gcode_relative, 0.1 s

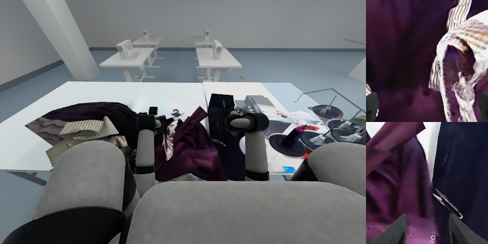R 489 -143 276, 70 6 -71, 7 -100 -1, 37. L 516 211 199, 59 1 -80, 2 -100 0, 89. Base. Camera 64 57 706, 71 0 -70, 0 -100 0

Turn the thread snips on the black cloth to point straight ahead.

T1 G91 G1 X0.0 Y0.0 Z0.0 A0.0 B0.0 C0.0 S36.2
T2 G91 G1 X0.0 Y0.0 Z0.0 A0.0 B0.0 C0.0 S90.0
M100 (base) 4.2 2.8 0.0
